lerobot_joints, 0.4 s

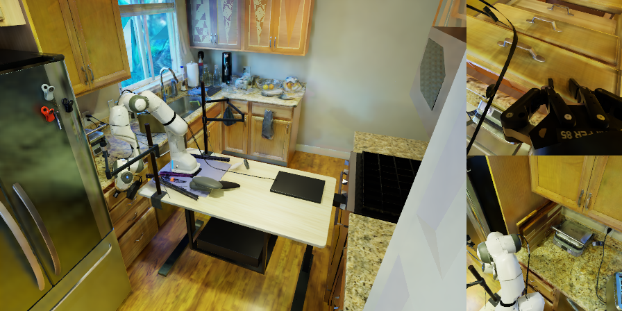R joints 57 36 12 -132 -79 125 129, 274 348 -75, 65 -31 -70, -2 91 -42, 29. Camera -1023 1468 1090, 32 -80 -50, -93 -38 0
{"j1.pos": 57.0, "j2.pos": 36.0, "j3.pos": 12.0, "j4.pos": -132.3, "j5.pos": -79.2, "j6.pos": 125.2, "j7.pos": 129.0, "grip.pos": 35}

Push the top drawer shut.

{"j1.pos": 59.7, "j2.pos": 46.2, "j3.pos": 8.7, "j4.pos": -121.2, "j5.pos": -81.8, "j6.pos": 119.1, "j7.pos": 131.2, "grip.pos": 36}
